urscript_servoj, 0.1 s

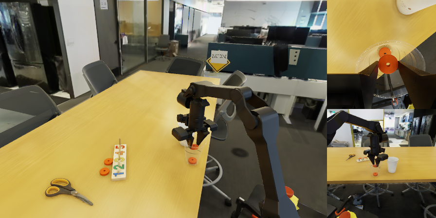R joints -20 118 105 -77 0 1, 372 -135 90, -1 -1 -100, -35 -94 1, 33. Camera 35 457 559, 59 -69 -42, -75 -66 3
servoj([-0.3452, 2.0644, 1.8278, -1.3391, 0.0068, 0.0116])
rq_move(158)

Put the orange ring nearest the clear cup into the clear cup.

servoj([-0.3435, 2.0636, 1.8125, -1.3239, 0.0103, 0.0153])
rq_move(176)
